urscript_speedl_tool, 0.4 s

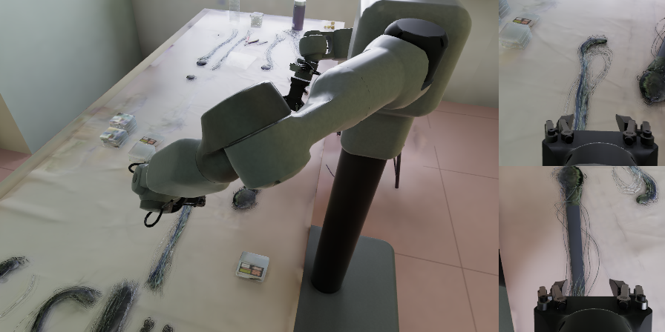R 138 736 1042, -26 90 -34, -82 -2 58, 67. L -161 724 666, 4 80 60, 100 0 -7, 68. Camera 824, 1 66 75, 100 -1 0

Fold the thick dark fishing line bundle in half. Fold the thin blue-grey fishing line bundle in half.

speedl(in_tool([0.019, -0.016, 0.026, 0.06, -0.05, -0.08]), a=5) # right
rq_move(78) # right
speedl(in_tool([0.010, -0.034, 0.055, -0.04, 0.04, 0.04]), a=5) # left
rq_move(79) # left
